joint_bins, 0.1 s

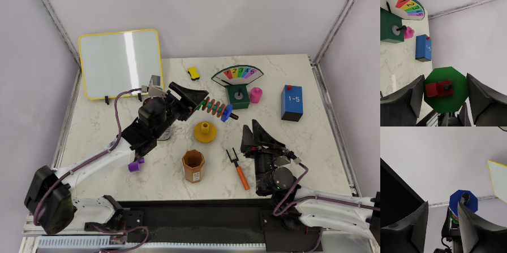R joints 61 47 7 56 63 100, 232 -158 260, 99 -4 13, 13 42 -90, 41. L joints -42 74 51 16 -8 -71, 319 3 295, 82 -56 -13, -8 -34 94, 59. Camera -165 11 963, 50 3 -87, 0 -100 -3

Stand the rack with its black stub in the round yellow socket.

128 128 128 128 128 128 118 128 128 129 127 128 127 55
